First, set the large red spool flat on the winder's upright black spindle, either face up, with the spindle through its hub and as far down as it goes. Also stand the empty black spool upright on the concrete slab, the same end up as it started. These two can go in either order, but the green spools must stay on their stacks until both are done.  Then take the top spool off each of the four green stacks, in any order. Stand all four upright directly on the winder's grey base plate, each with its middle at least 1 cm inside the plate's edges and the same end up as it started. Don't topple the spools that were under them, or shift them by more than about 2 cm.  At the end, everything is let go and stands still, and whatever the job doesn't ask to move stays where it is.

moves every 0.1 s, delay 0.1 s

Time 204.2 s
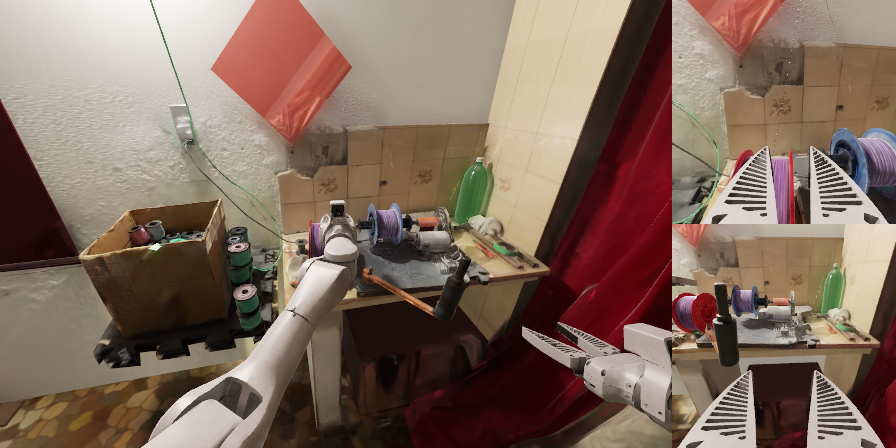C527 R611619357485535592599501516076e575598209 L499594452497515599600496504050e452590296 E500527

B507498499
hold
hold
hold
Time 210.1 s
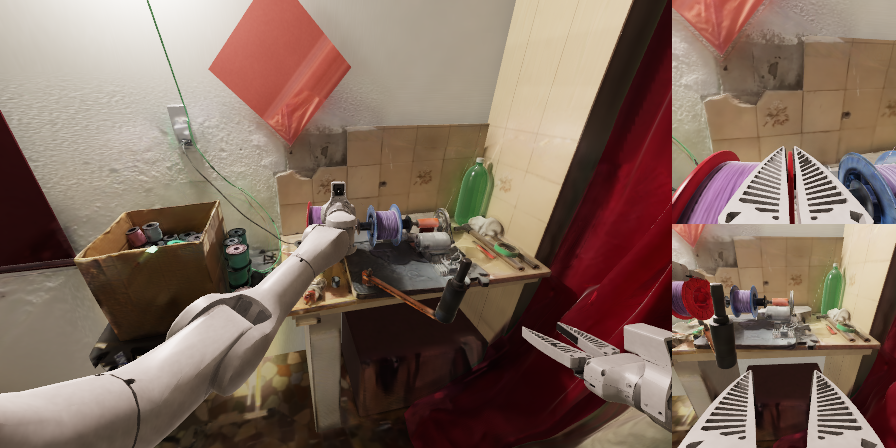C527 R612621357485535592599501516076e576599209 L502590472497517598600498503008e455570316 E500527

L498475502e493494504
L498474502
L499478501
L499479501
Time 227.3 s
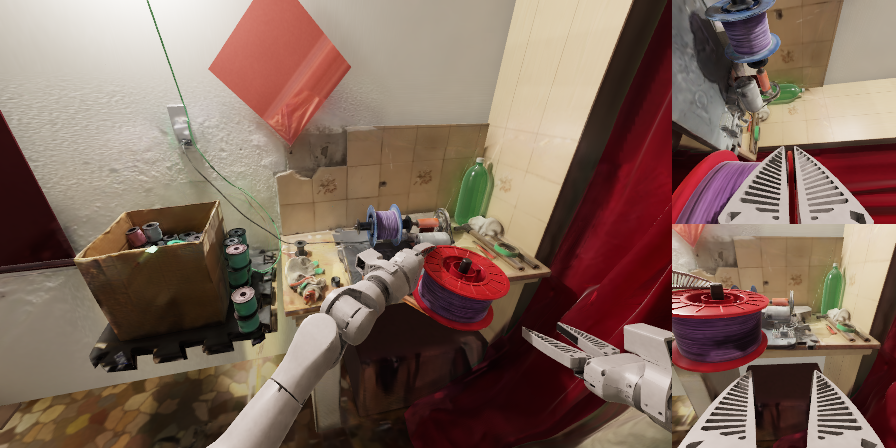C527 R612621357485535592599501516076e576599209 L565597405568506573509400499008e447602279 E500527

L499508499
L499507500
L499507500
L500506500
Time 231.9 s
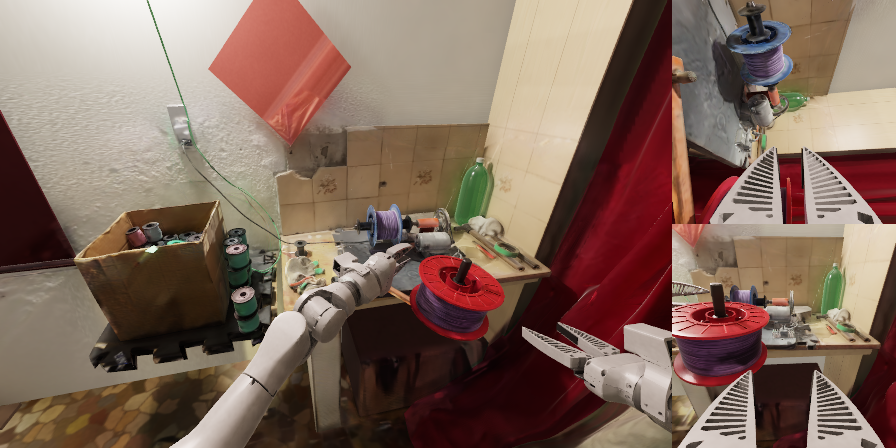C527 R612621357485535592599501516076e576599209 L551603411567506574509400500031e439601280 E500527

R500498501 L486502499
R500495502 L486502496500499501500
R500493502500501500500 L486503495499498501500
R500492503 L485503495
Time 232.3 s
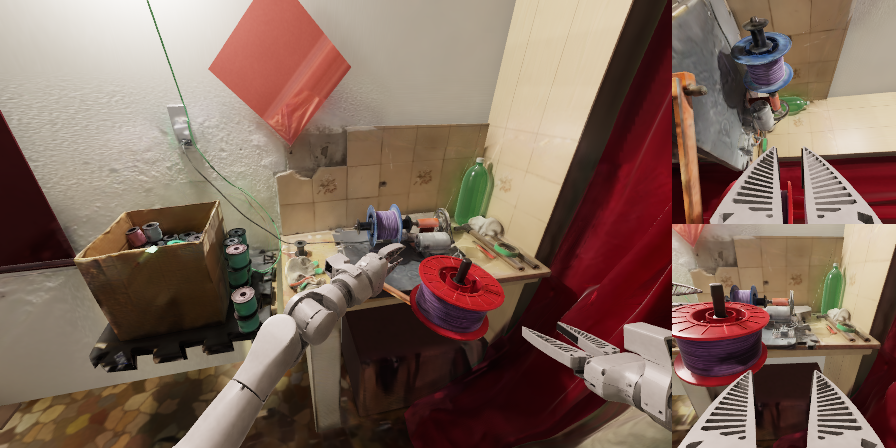C527 R612620358485535592599501516076e576600210 L545603411566507575510400500031e437602277 E500527

R500493502501501500500 L486502497499498500500
R501490503502502500500 L487503496
R500486504 L487502495500498501500
R500484505501502501500 L486503496500497501500
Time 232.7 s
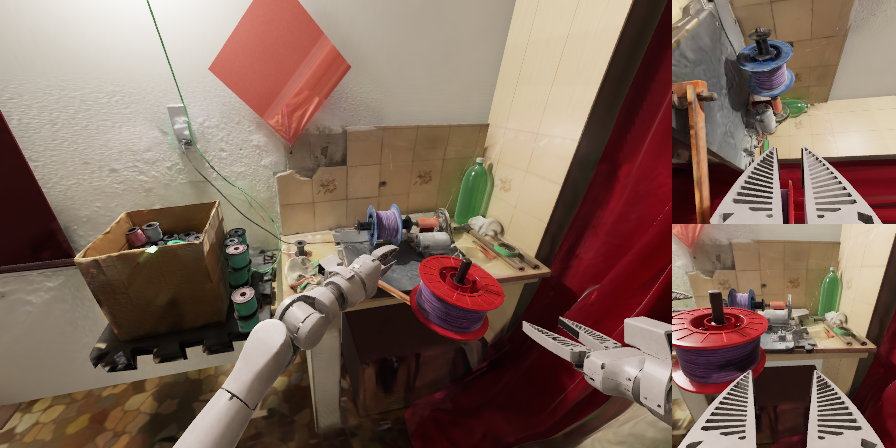C527 R612617358487534593599500514076e576600210 L541603409565507576510400501031e434603273 E500527

R500484505501502500500 L486504497499497501500
R500484505502502500500 L485504497
R500487504 L487502498
R500488504501502501500 L490503497500498500500e499503490
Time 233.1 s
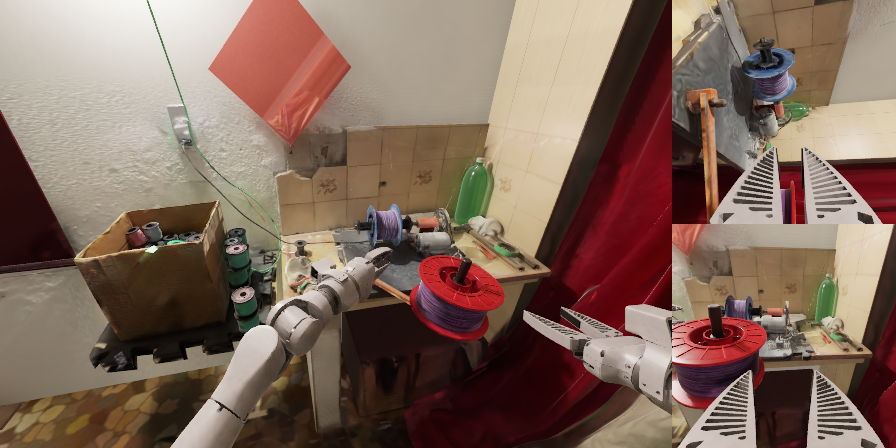C527 R612611360489533594599500512076e576601211 L536604407563508578510401502031e432603269 E500527

R500486505 L491503496e500503489
R499484505502502500500 L492502495499498500500
R499484506 L491501496
R498485506501502500500 L489502497
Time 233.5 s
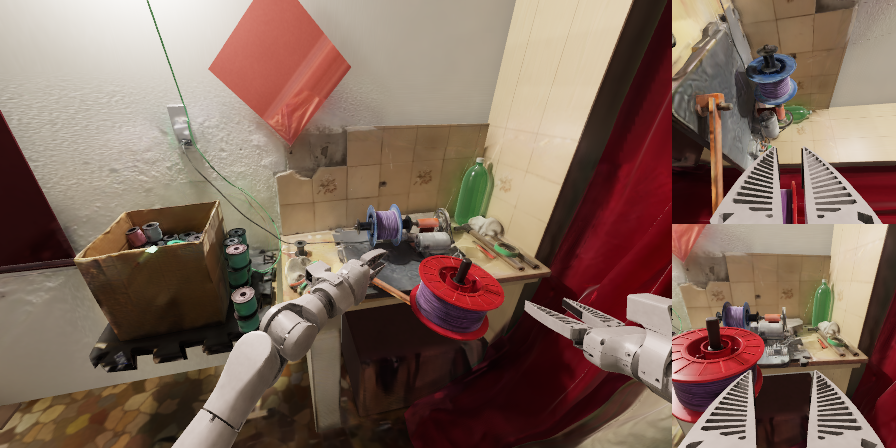C527 R613606362492531595600500509076e576601213 L533604406561508579510401503031e432604266 E500527

R499485506502502500500 L488503498500498501500
R498484506 L490502496
R499489504501501501500 L492502498
R499489505501502500500 L490503499500498501500
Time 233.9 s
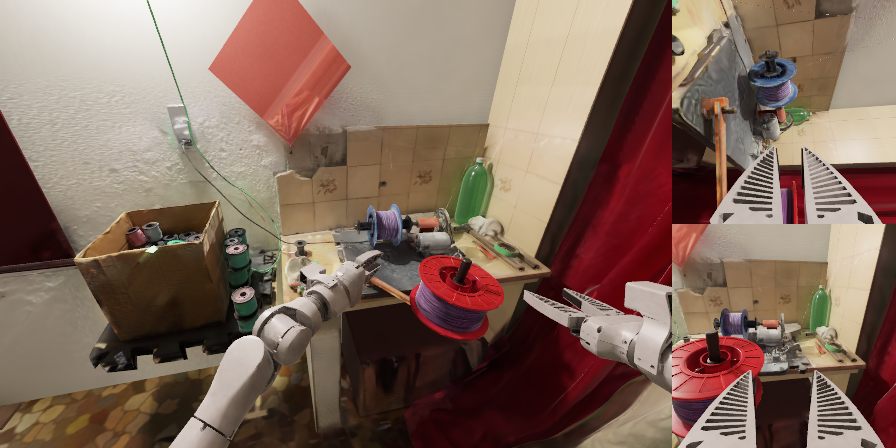C527 R612601364494530595600500507076e575603216 L529604404560509579510401503031e430604263 E500527

R498487507501502500500 L489502497
R495486508501502501500 L487502497499498501500
R495486509501502501500 L487503497
R495486509502502500500 L488502497499498500500
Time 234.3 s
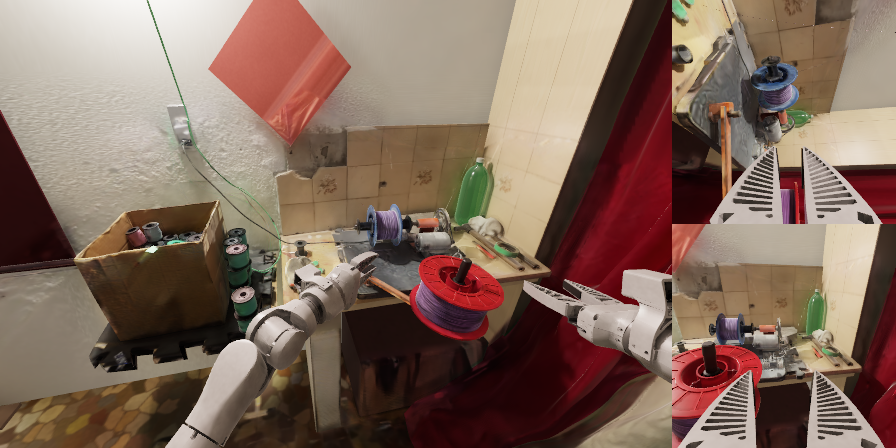C527 R612596366497529596600500503076e575604220 L526604403559509580511401504031e429605260 E500527

R495486508 L489502497500497500500
R497488506501502500500 L490502497
R496489508 L487502497
R493490510501502501500 L485502497499498501500
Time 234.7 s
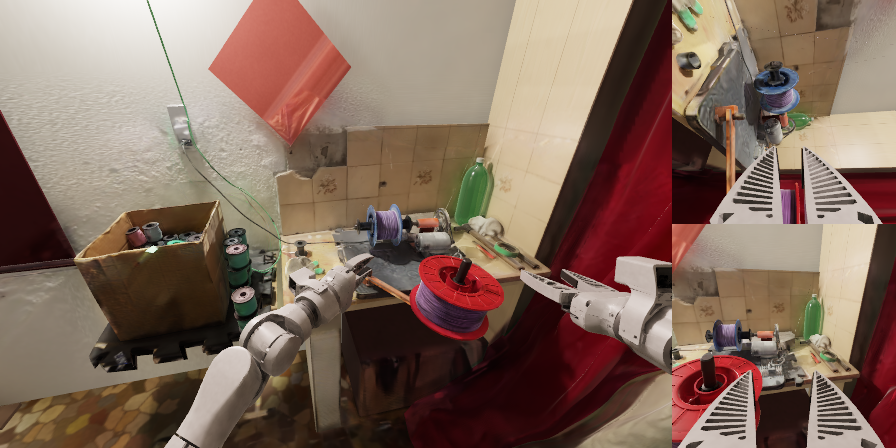C527 R611592369500528596600499500076e575605224 L522605402557510582511401504031e428605257 E500527

R493489511 L486502496499498501500
R494489511501502500500 L487502495499498500500
R494489512501503500500 L486502495499497500500
R497491508 L489502497
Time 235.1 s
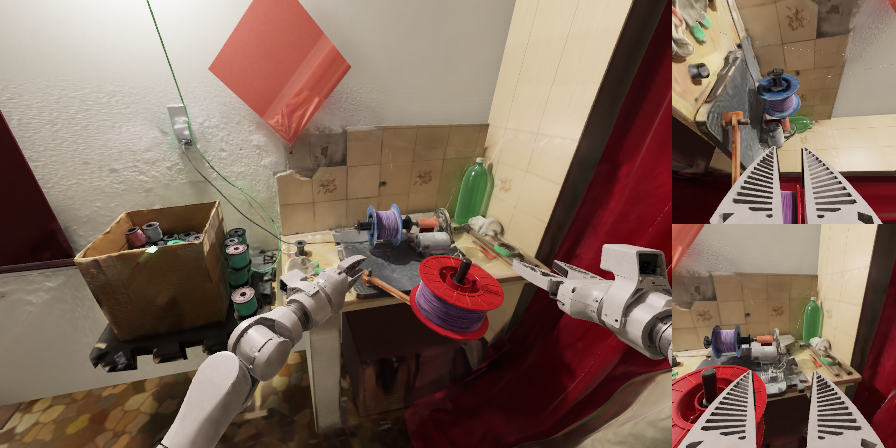C527 R608588373502527596600500498076e574607230 L517605400555511583511401505031e426604254 E500527

R497493508 L488503497
R495495510500502499500 L485503496500498501500
R494494512500503499500 L485502495500498501500
R494493512 L485502495500497500500
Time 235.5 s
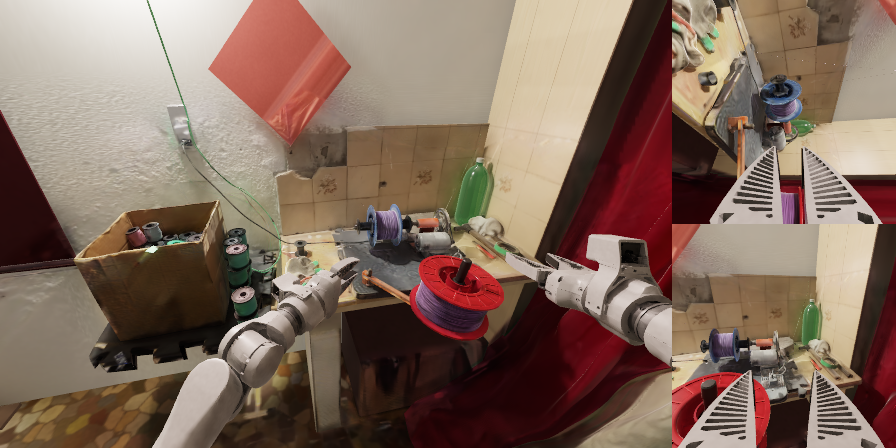C527 R606586377505527596600500495076e573608235 L513605398554511584512401506031e424604250 E500527

R496493510501502500500e503501510 L486502495e500501487
R496495510501503500500e502500508 L486502495499498500500
R492497512 L487501494499498501500
R491496513500501500500 L487502494
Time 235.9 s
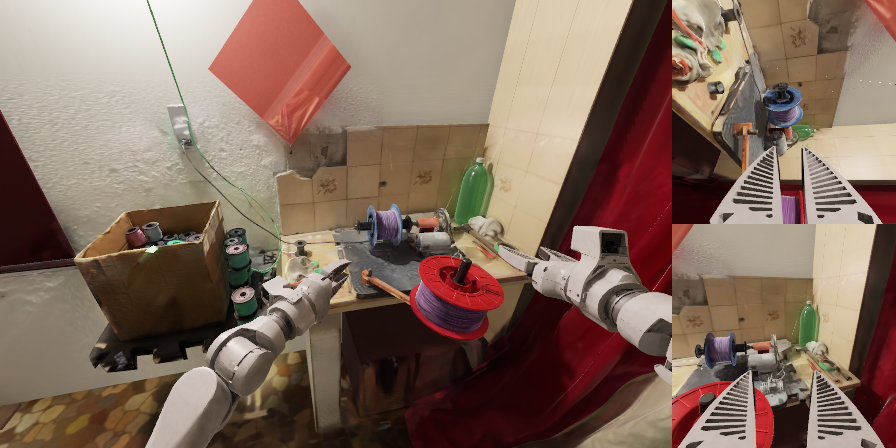C527 R604584381508526596600500491076e573608239 L507606396551512585511401507031e423604246 E500527

R492497512500502500500 L486503494500498500500
R495497510 L488502494
R495499510500502500500 L487502494499498501500
R495500511499503500500 L486501495
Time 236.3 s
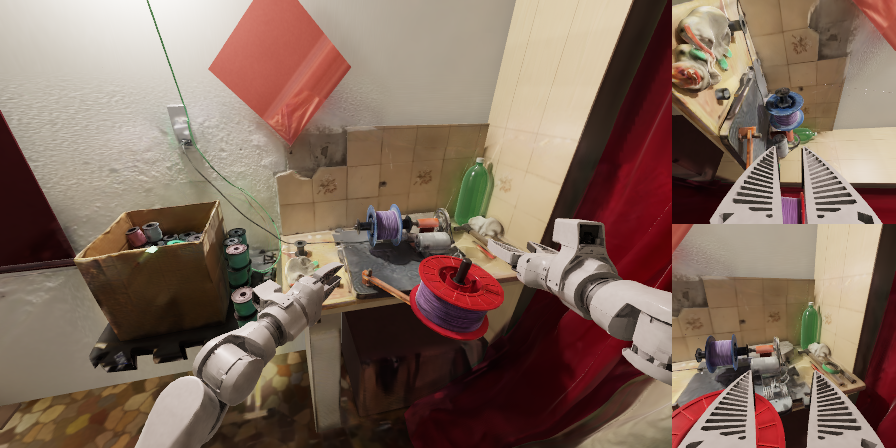C527 R600583386510526596599500490076e571609244 L502606394549512586512401507031e422603242 E500527

R494499512e500500513 L485502495499497500500
R494498513500502500500e502499512 L485503494
R493499511 L486503495
R492498511500502500500 L486502495500498501500
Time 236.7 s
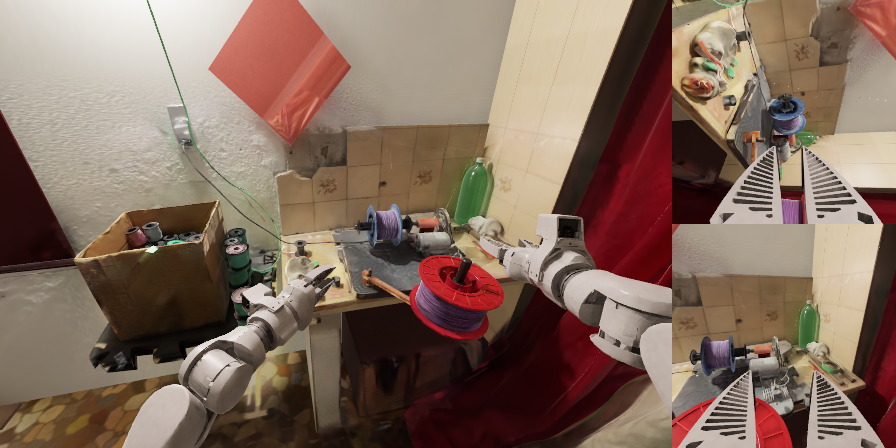C527 R598584390513527595599500487076e570609249 L497607392547513587512401509031e420602238 E500527

R492498512 L487501494500498501500e500499488
R493499512500502500500 L485501494499497501500
R494499512 L487502494
R495499510500502500500 L488502495
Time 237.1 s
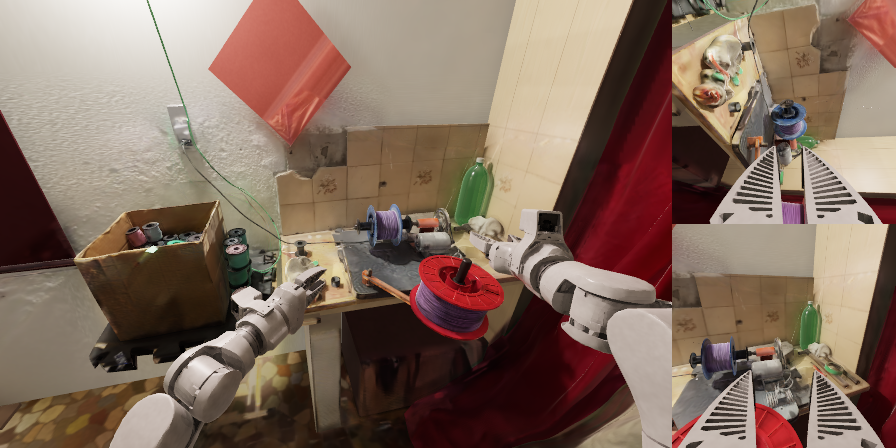C527 R594584395515527595599500485076e567609254 L491607390544514589512401510031e419601234 E500527

R495499510499503500500 L488502494500498500500
R494500511e500498512 L488502493
R493499513500502500500e502498511 L485502494499498500500
R493498513 L485502495499497501500
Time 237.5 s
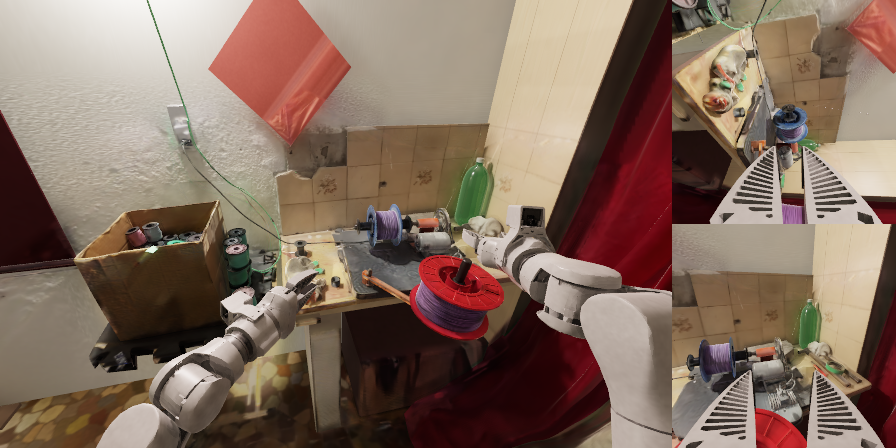C527 R591584399518528594598500481076e565608258 L486607388542514589512401510031e418600230 E500527

R492497511501501500500 L488502495
R493497511500502500500 L486503495
R494497512 L485502495500498500500
R493498513500502500500 L486502494499498500500
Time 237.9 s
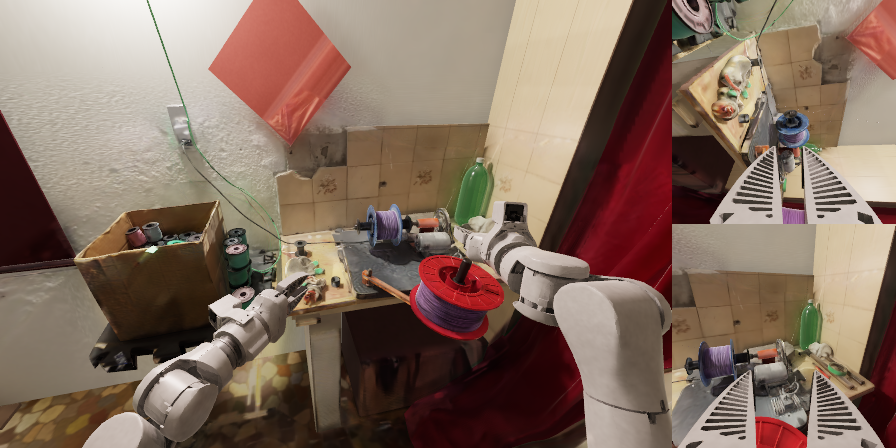C527 R588584404519528594598500480076e564607262 L481608386540515590512401511031e417598226 E500527

R493499512500503500500 L486501494499498500500
R494497511 L488502494
R495496511501502500500e501497510 L488502494500498501500
R494497512500503500500e501497511 L487501494
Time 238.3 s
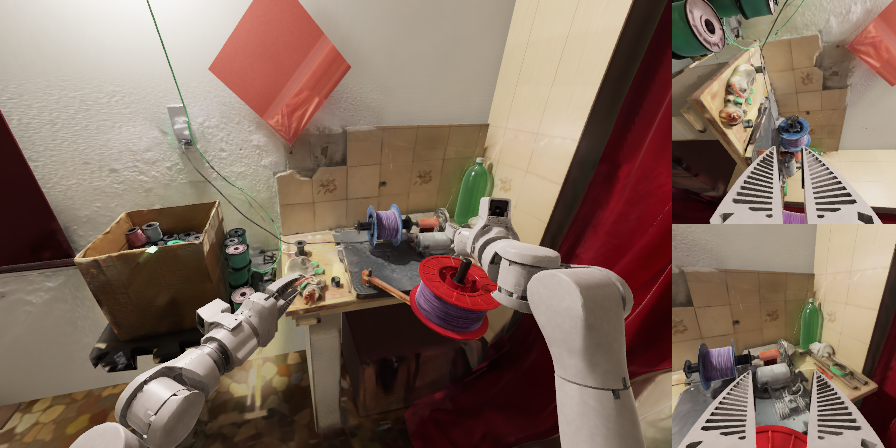C527 R585585408522529593597500477076e560606266 L476608384538516591512401512031e416597222 E500527

R492497513 L485502494500498501500
R492496513501501500500 L487502494499498500500e503498489
R492497511501502500500 L489501494e503498490
R495497509 L491501495499498500500
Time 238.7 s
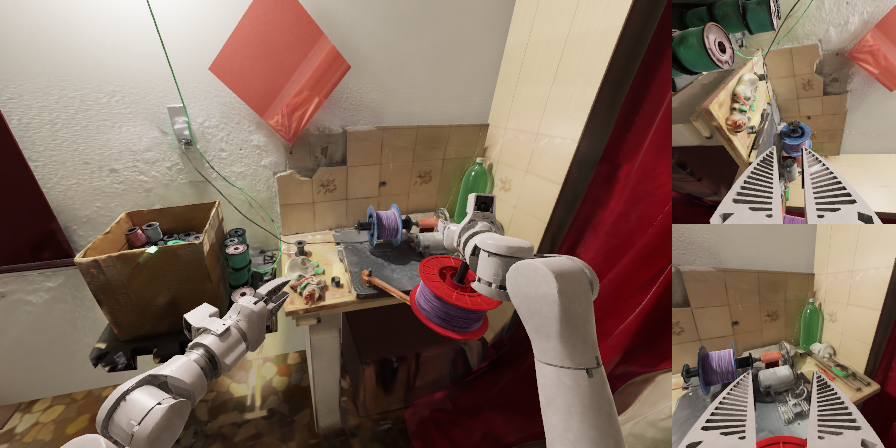C527 R581585413524529593597500475076e560605270 L470608382535516592512402513031e416595219 E500527

R495497509 L491502495
R497497508500502500500 L490502496
R497497507 L491501497500498500500
R496497507e500497508 L493501497
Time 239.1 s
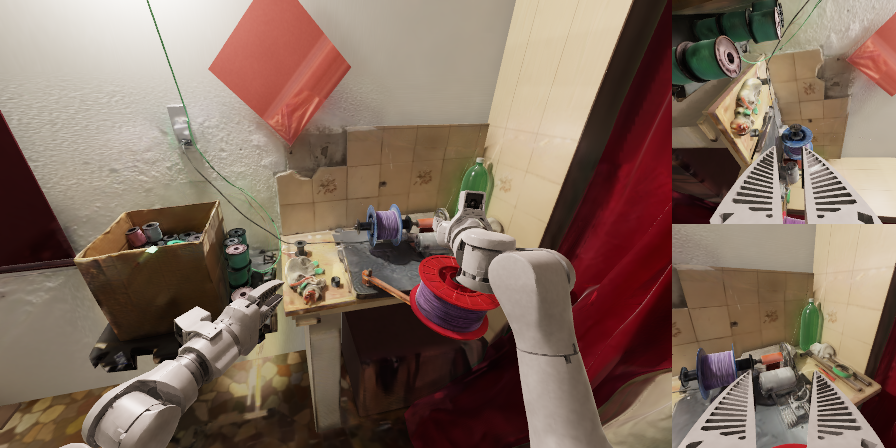C527 R579584416526529592596500473076e557604273 L467609380534517593512402514031e416594216 E500527

R497498506e502498506 L491500498
R496497506500501500500 L492500498
R496498505 L495501497500499501500
R496498505 L496501497
